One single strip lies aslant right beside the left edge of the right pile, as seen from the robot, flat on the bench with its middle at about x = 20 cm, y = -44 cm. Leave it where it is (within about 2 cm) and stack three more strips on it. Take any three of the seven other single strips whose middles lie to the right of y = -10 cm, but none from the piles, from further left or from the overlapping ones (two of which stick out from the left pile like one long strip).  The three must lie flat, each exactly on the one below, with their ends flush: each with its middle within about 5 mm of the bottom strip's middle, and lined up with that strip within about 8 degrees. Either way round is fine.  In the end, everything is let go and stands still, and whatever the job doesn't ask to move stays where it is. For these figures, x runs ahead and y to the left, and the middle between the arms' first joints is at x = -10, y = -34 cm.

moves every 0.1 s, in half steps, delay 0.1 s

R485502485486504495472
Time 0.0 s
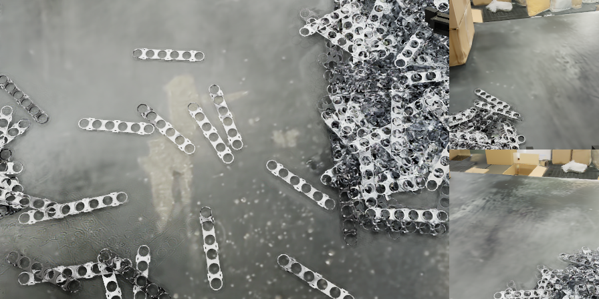C569 R571626349458555573587502549062e598615253 L413631333503559581600501496062e430608224

R470502470471510490472
R443498450463510481482
R430498435457510477500
R415500424455510477500
R409502420455512477500e456412623
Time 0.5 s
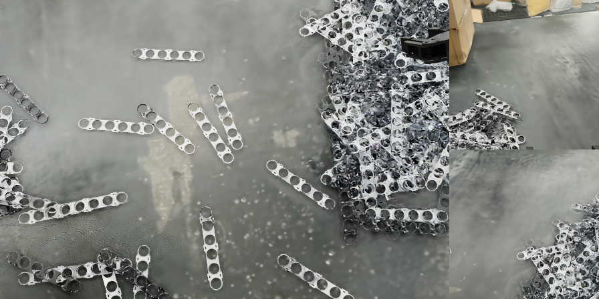C569 R557629334475583550594507534035e593606272 L413631333503559581600501496062e430608224

R403508417457510479500e484386611
R419512420457508477500
R419516422455510479500
R407522418453512481500e393440539
R406530413463508485500
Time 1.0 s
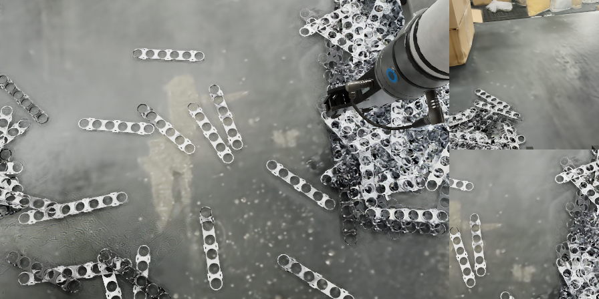C569 R534635312495599512598502519035e577587292 L413631333503559581600501496062e430608224

R404534413473504490500
R406546411484500495500
R405550415e433508479
R409558416e443508478
R413562420
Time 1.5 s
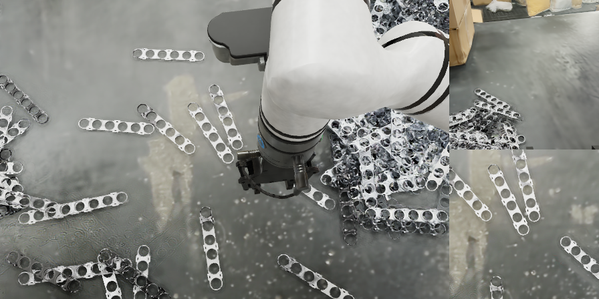C569 R511646291500600500599500516035e557587289 L413631333503559581600501496062e430608224

R428564431
R438566440
R461552461e475498488
R476538474e488486501
R490516495
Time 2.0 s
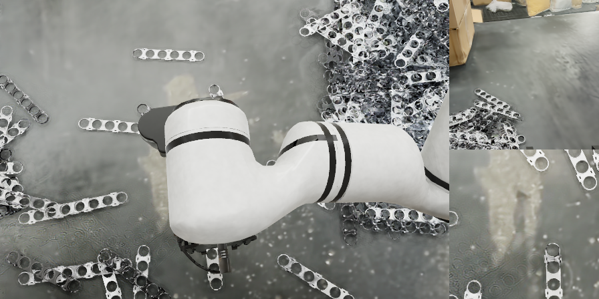C569 R498661278500600499599500517035e548590283 L413631333503559581600501496062e430608224

R496502502
hold
hold
R498504504
R496510506
R496510504
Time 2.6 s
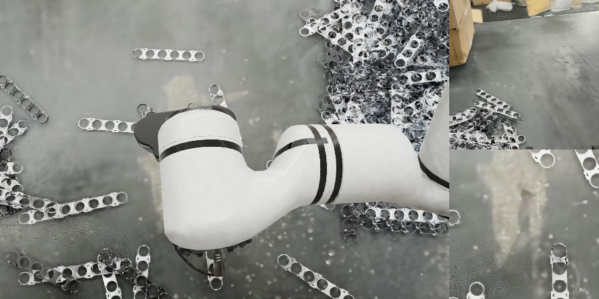C569 R497662279500600500599500517035e548588284 L413631333503559581600501496062e430608224

R498510504e499480512
R496512504e499474514
R495506510
R495508508
R496512506
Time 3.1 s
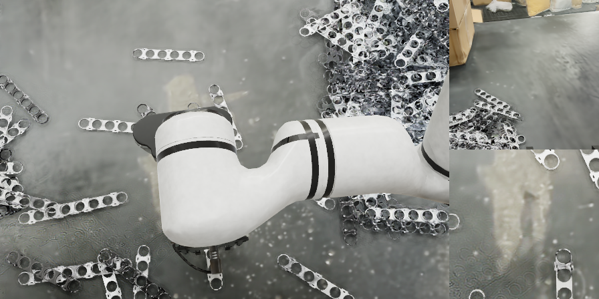C569 R496665279500600500599500517035e548585286 L413631333503559581600501496062e430608224

R498510504e495484508
R498508500e497480510
R498506504
R500506504
R500506502
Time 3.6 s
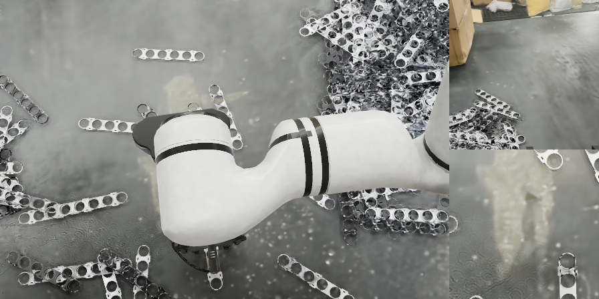C569 R496667280500600500599500517035e547583287 L413631333503559581600501496062e430608224

R500508500
R500510500e498484506
R500508498e495480508
R500500500
hold
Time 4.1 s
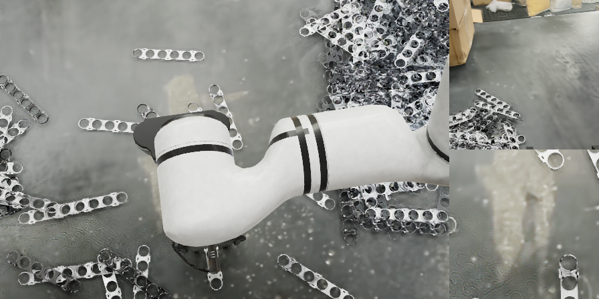C569 R496668280500600500599500517034e547581288 L413631333503559581600501496062e430608224

R500498500
hold
R500502500
R500504500
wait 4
R500504500500500500488
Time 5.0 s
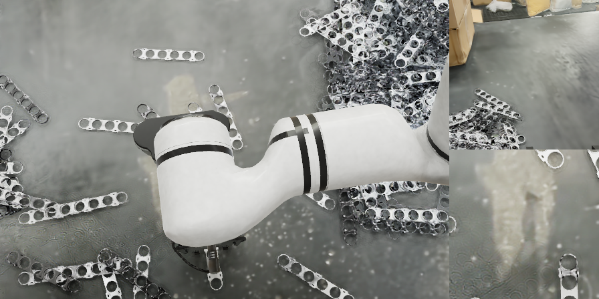C569 R496668280500600500599500517034e547581288 L413631333503559581600501496062e430608224

R500504500500500500488
R500504500500500500480
R500502500500500500486
R500502500500500500492
R500502500500500500494
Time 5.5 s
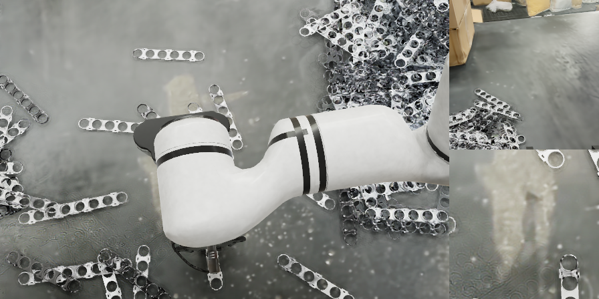C569 R496668280500600500599500517016e547581288 L413631333503559581600501496062e430608224

R500500500500500500494
R500500500500500500494
hold
R500498500
R500490500e499478508
R500480500e499472510
R511476509500484500490
R523476520500470500490
R550480533500460500490
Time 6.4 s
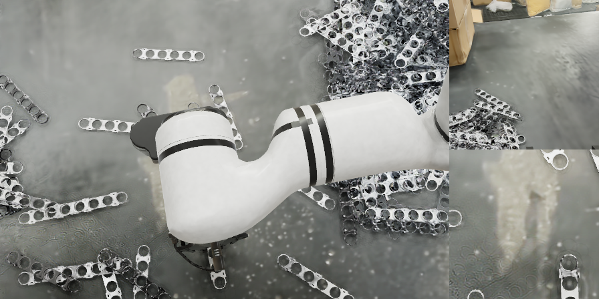C569 R498665281500600499596500528017e551577291 L413631333503559581600501496062e430608224

R567484545502454500490
R581490554502454500490
R584496556500454500490
R581502554500454500490
R571506547500454500490
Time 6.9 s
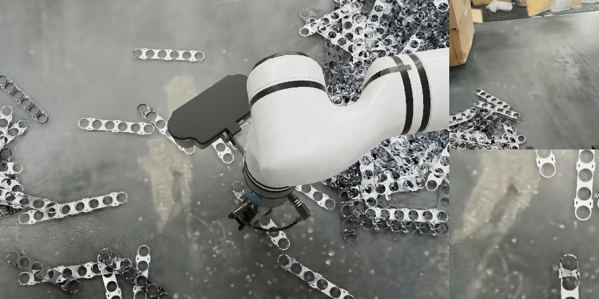C569 R516664293500600500572500569017e567574297 L413631333503559581600501496062e430608224

R550506531500466500490
R535506522500476500490
R515504509500488500490
R506500504
hold
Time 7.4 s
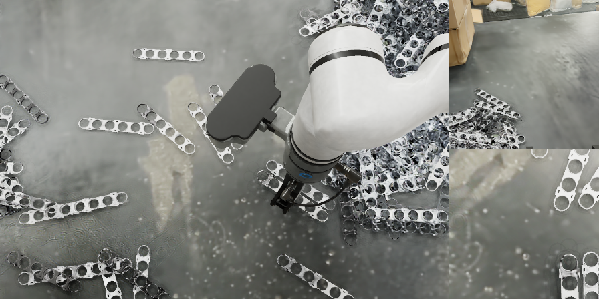C569 R524665297500600500558500582017e576573298 L413631333503559581600501496062e430608224

hold
R507500509
R513500519
R518504523
R518508523
R513510517
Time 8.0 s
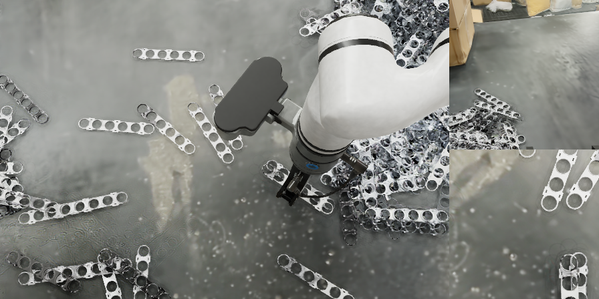C569 R526666301500600500557500582016e578573298 L413631333503559581600501496062e430608224

R507510511
R502506504
hold
hold
hold
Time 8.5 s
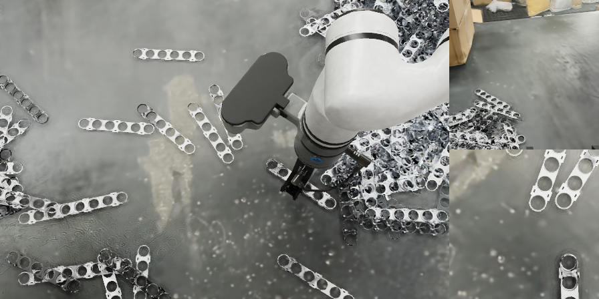C569 R527667302500600500558500582016e579574298 L413631333503559581600501496062e430608224

hold
R500500500500500500514
R500500500500500500514
R500494500500500500511
R500486500
R503480478500498500500
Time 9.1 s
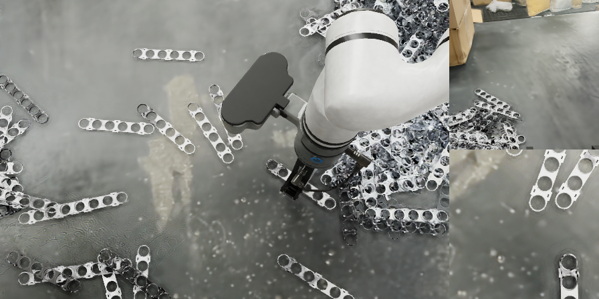C569 R527667302500600500558500582029e579574298 L413631333503559581600501496062e430608224

R505478456
R510484418500494500500
R513490393500492500500
R516500385500488500500
R514506389500488500500e481542489
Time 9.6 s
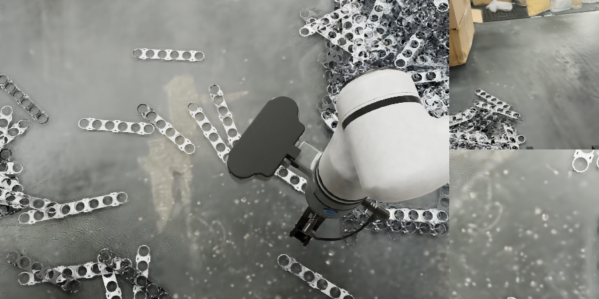C569 R530664282500600500555500583029e580575297 L413631333503559581600501496062e430608224

R510510416500492500500e481542487
R504510440498494500500
R502506474
R501502492
hold
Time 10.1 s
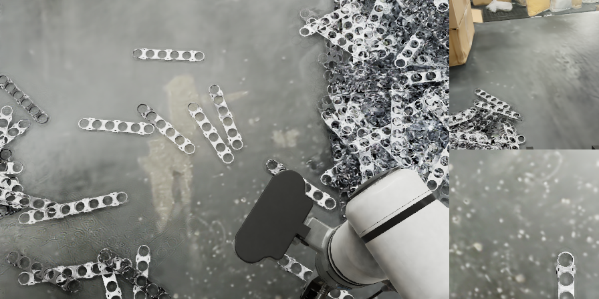C569 R531665269500600500552500586029e576581295 L413631333503559581600501496062e430608224

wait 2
R500504500
R500510498
R498512498
R498510498
R498506500
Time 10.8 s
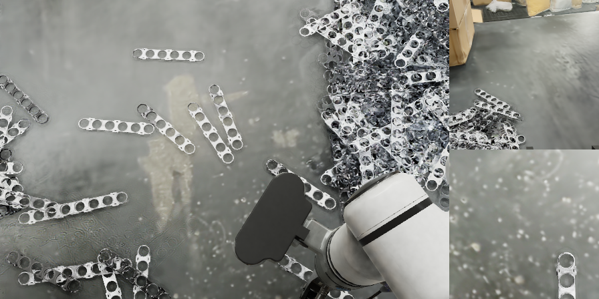C569 R531667269500600500552500586029e576581295 L413631333503559581600501496062e430608224

R500504498
hold
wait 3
R498502500
R500504500
R500504500500500500494
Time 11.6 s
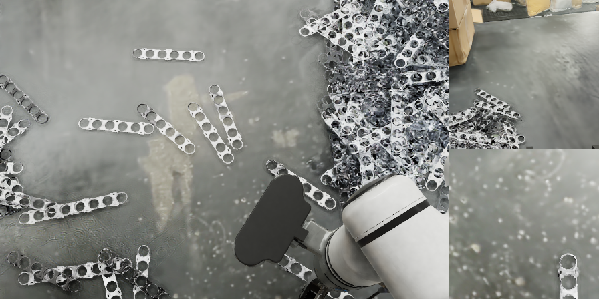C569 R531668269500600500552500586029e576582295 L413631333503559581600501496062e430608224

R500504500500500500494
R502504500500500500483
R502502502500500500485
R502500502500500500491
R502500500502500500494
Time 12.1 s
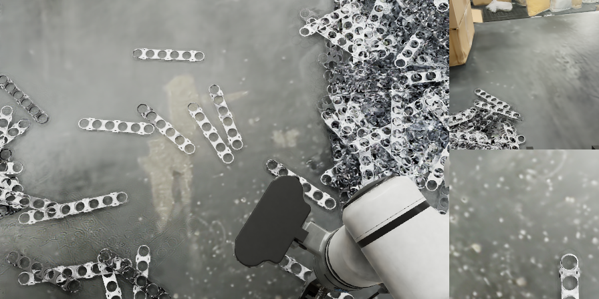C569 R531668269500600499552501586016e577582295 L413631333503559581600501496062e430608224

R500500500502500500494
R500500502500500500494
R500498500
R500498500
R500488500
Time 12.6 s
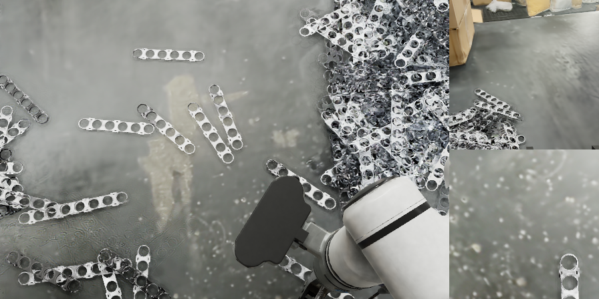C569 R531668269500600500552500586016e577582295 L413631333503559581600501496062e430608224

R500476500
R497472520
R491474538500502500490
R483480573502506500490
R477484597502508500490
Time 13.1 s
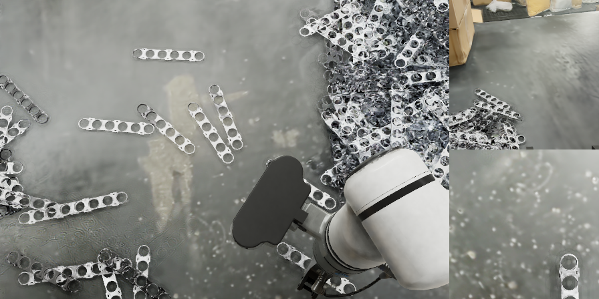C569 R529663275500600499552501585017e577578296 L413631333503559581600501496062e430608224

R477494607502510500490
R477502599500510500490
R481508571500508500490e492508497
R485508545e492514495
R493508514
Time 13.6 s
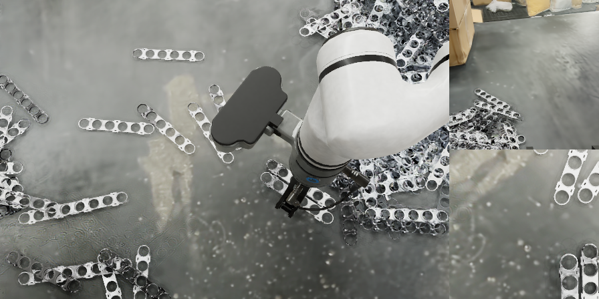C569 R524664297500600500557500582017e577575297 L413631333503559581600501496062e430608224

R498502504
hold
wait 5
R505502508
R513504517
R516506523
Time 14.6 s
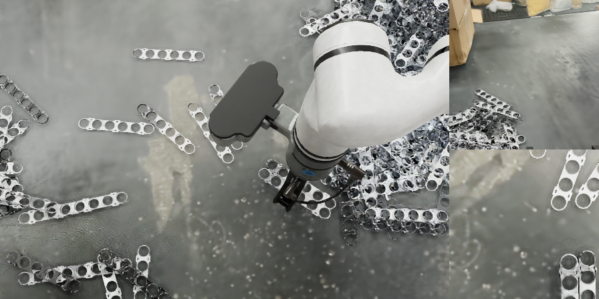C569 R525664299500600500556500583016e578576297 L413631333503559581600501496062e430608224

R516508525
R511510517
R507512509
R504508504
R504504502
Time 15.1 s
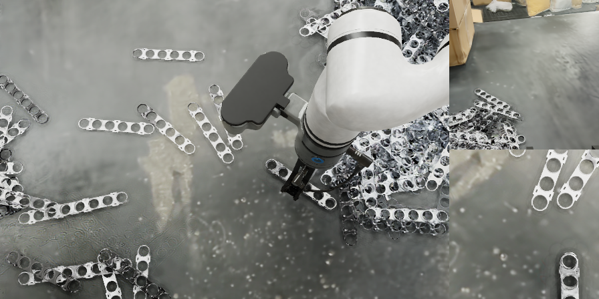C569 R527666302500600500557500582016e580577297 L413631333503559581600501496062e430608224

R500502502
R502500502
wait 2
R500500502500502500514
R500500502500502500514
R500492500500500500511
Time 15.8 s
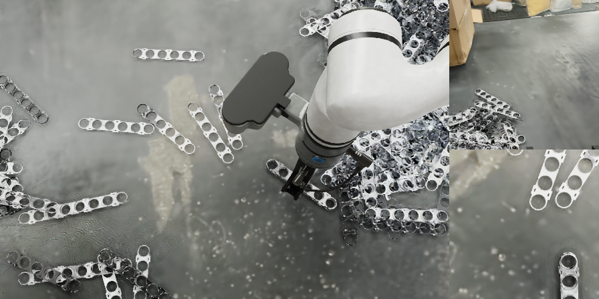C569 R528667302500600500558500582027e580577297 L413631333503559581600501496062e430608224

R500486500
R487484513502512502500
R472484528504524502500
R451486549506530504500
R432490562506534506500
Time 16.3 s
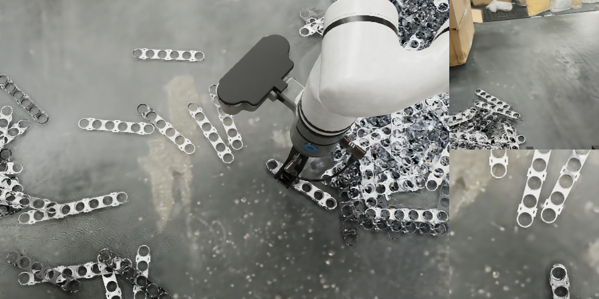C569 R523664308499600502569499573029e574575297 L413631333503559581600501496062e430608224

R419494575506536506500
R413500578506536504500
R419506569506538504500
R426508557508536505500
R447510539506528504500
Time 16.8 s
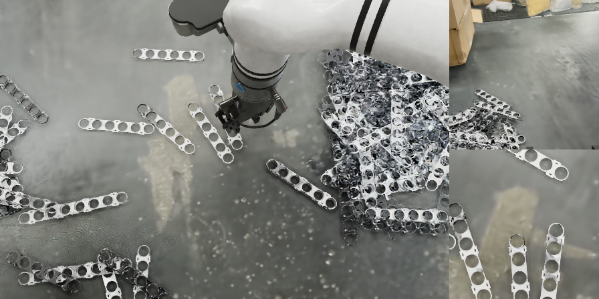C569 R505664328496599509590499545029e555573294 L413631333503559581600501496062e430608224

R460508523504520504500
R481506509500510502500
R490502499
R496500496
R496500496
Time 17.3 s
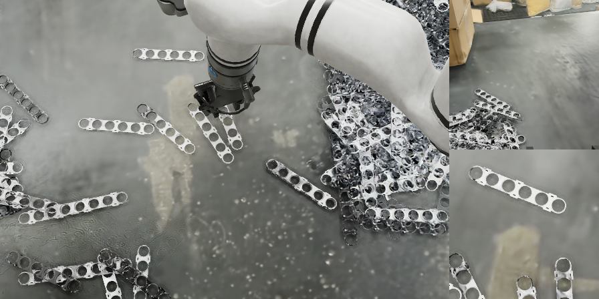C569 R500665331496599511593500537029e545573289 L413631333503559581600501496062e430608224

R496500496
hold
hold
R500506500
R502512504502500500500
R502512502
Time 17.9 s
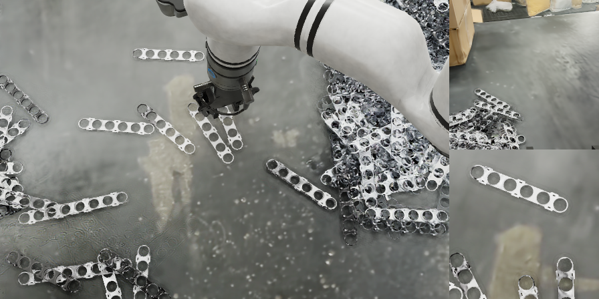C569 R500666331495599511593501537029e545573289 L413631333503559581600501496062e430608224

R502512500
R502510500
R502508500
R502504502
hold
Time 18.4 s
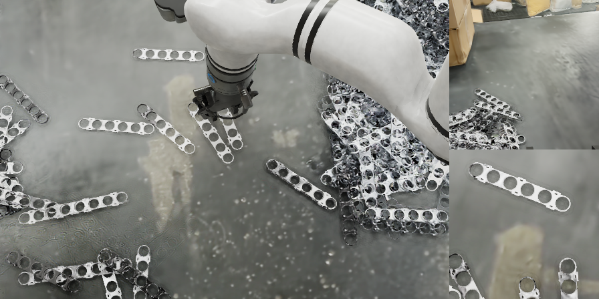C569 R500668331495599512593500537029e545574289 L413631333503559581600501496062e430608224

hold
hold
hold
R500502500500500500494
R500504500500500500494
R500502500500500500483
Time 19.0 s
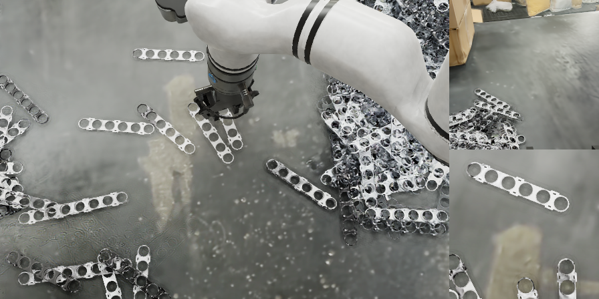C569 R500668331495599512593500537024e544574289 L413631333503559581600501496062e430608224

R500502500500500500486
R502502500500500500491
R502500500500500500494
R502500500500500500494
R502500500500502500494
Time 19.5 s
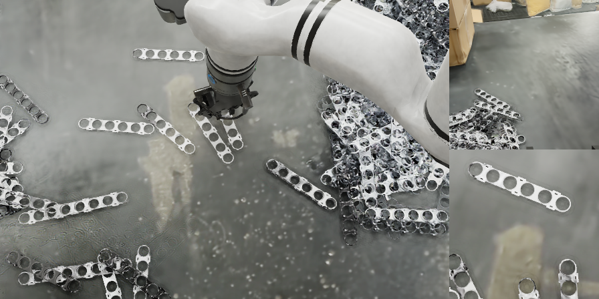C569 R500668331495599512593500537016e545574289 L413631333503559581600501496062e430608224

hold
hold
R502488500
R500478500
R511474489500488500490
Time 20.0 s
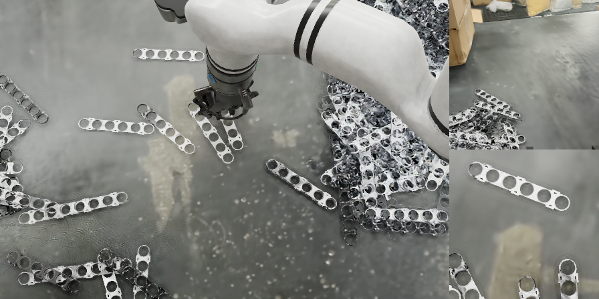C569 R500666331495599512593500536016e549574290 L413631333503559581600501496062e430608224

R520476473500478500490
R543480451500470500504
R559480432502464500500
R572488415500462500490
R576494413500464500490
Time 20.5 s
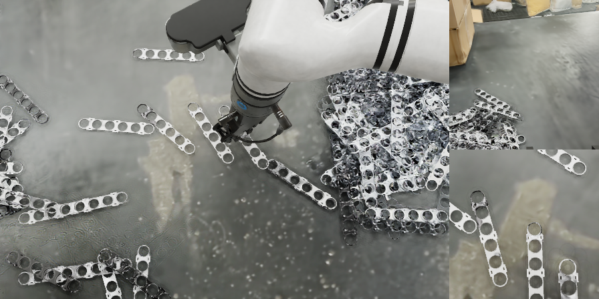C569 R509661315491599510579501561017e567575296 L413631333503559581600501496062e430608224

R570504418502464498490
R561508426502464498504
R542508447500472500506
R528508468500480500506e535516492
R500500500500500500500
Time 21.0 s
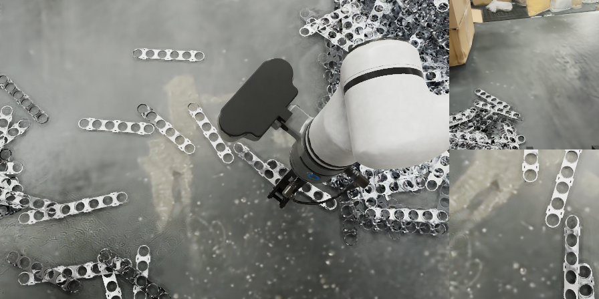C569 R522663299490599508558500581008e582577297 L413631333503559581600501496062e430608224

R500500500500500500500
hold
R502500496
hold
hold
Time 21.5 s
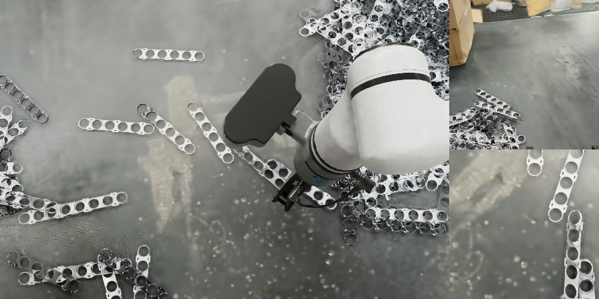C569 R522663299490599508558500581008e582578296 L413631333503559581600501496062e430608224

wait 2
R489500507496504496522
R483500515493510491522
R470500522491512489513
R468502524489514487500
R473506514493510491500
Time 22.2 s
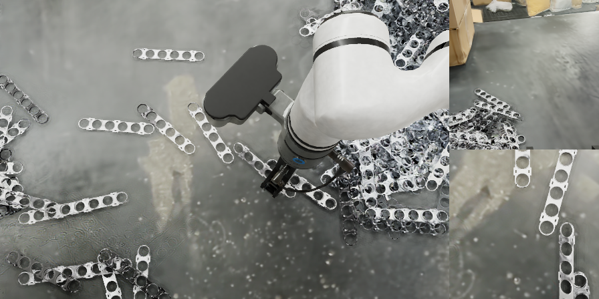C569 R519663304498600502565500576029e575577297 L413631333503559581600501496062e430608224

R482508505496506496500
R492510499
R496508500
R498506498
hold
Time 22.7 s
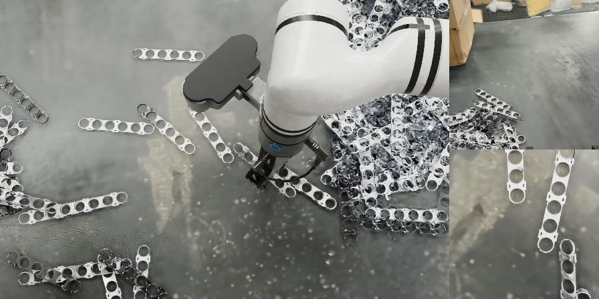C569 R517665305500600500567500574029e569577296 L413631333503559581600501496062e430608224

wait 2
R496502494
R495502492498502500500
R489500489498516500500
R487500489500530500500
R489498491500516500500
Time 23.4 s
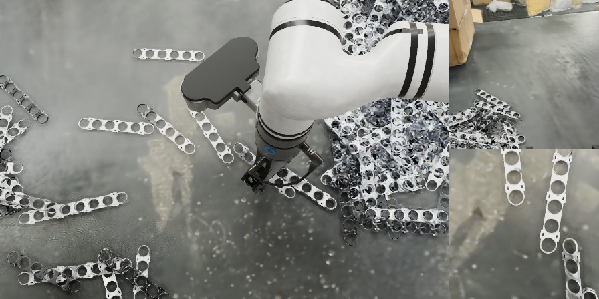C569 R515666303500600500576500565029e568577296 L413631333503559581600501496062e430608224

R496498496
hold
hold
hold
R489494515
R478488533500496500500
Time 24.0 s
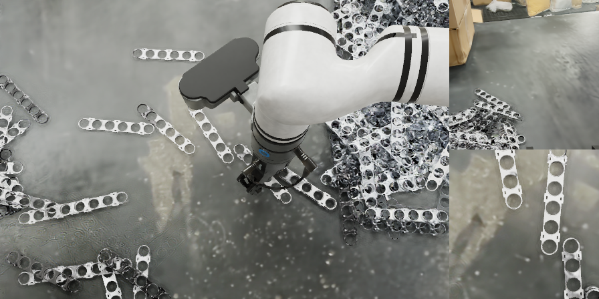C569 R514665304500600499576500565029e565577296 L413631333503559581600501496062e430608224

R473494538500494500500
R476504532
R485504515
R494500502
R496500498
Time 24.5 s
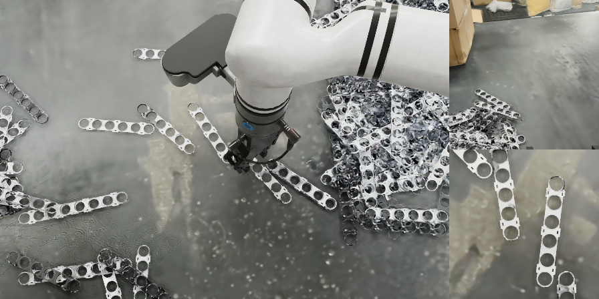C569 R510665310500600500574500567029e560576295 L413631333503559581600501496062e430608224

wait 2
R498508500
R500516502
R500516500
R502512500
R502510500
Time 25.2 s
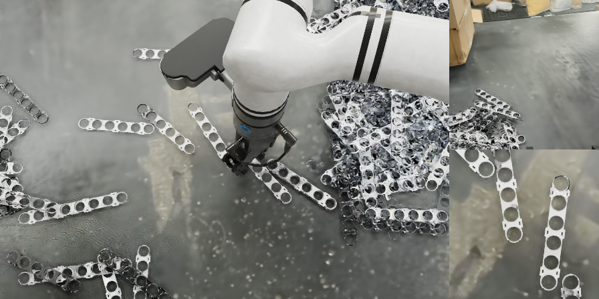C569 R509667310500600499574501567029e560577294 L413631333503559581600501496062e430608224

R504508502
R504506502
R502504502
hold
hold
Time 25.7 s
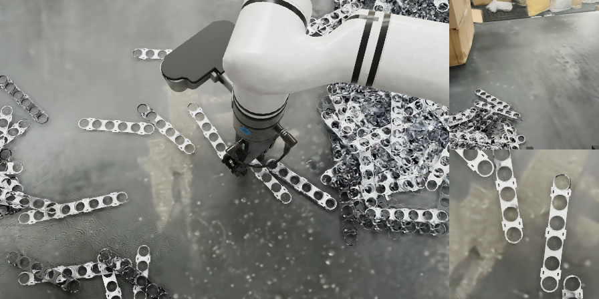C569 R510668310500600499574501567029e560577294 L413631333503559581600501496062e430608224

hold
R502504500502498500493
R502504500500498500493
R502504500500500500483
R502504500500502500486
R502502500500500500492
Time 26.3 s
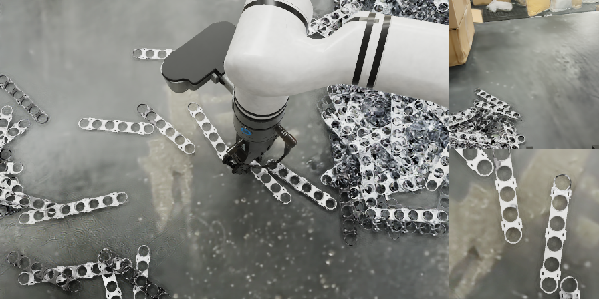C569 R510669311500600500574500567016e560577294 L413631333503559581600501496062e430608224

R500502500500500500494
R500502500500500500494
R500500500500500500494
hold
R500500498
R500490498
R500480500
R521464481500486500490
R541454461500472500490
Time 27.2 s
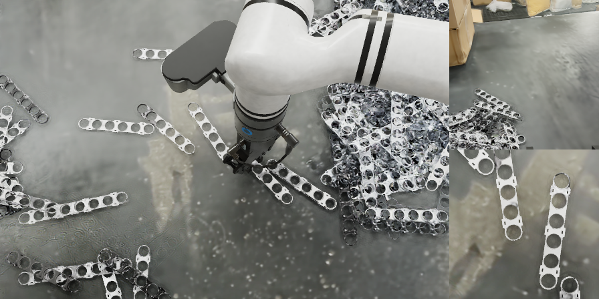C569 R511665309500600500571500571016e562577295 L413631333503559581600501496062e430608224

R553480455500470498504
R553506461502474498500
R532510476500486500490
R512502495
R502498504500502500504
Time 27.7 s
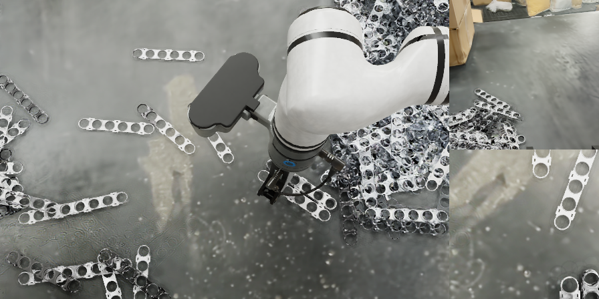C569 R520664300500600500557500582016e572576297 L413631333503559581600501496062e430608224

hold
R498498502500500500490
hold
R500498500500500500504
hold
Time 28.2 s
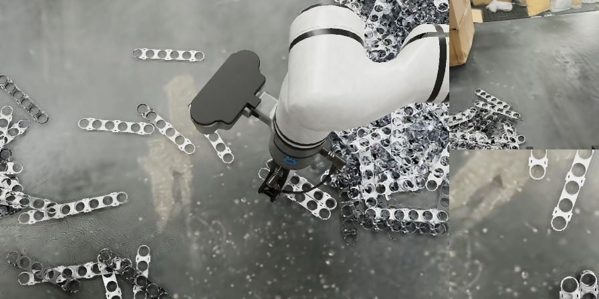C569 R520664301500600500557500582016e572576297 L413631333503559581600501496062e430608224

R500500500500500500490
R505502508
R511504517
R516506523
R518510523
